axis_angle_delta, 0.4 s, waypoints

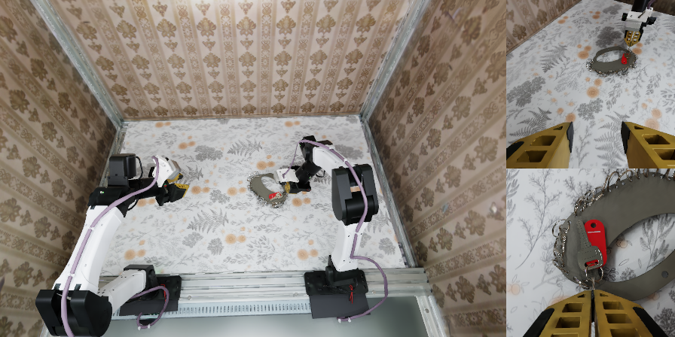R 330 -178 52, -11 46 -88, 98 19 -3, 2. L 268 176 241, 44 -71 -54, -85 -53 1, 40. Camera -148 -39 973, 53 -1 -85, -3 -100 -1

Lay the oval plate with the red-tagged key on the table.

right position: 0.6 0.0 -2.1; rotation: 0.70 -0.62 0.34 0.8; gripper: 0.0
left position: 0.0 -0.1 0.0; rotation: -0.22 -0.24 -0.94 0.5; gripper: 4.0
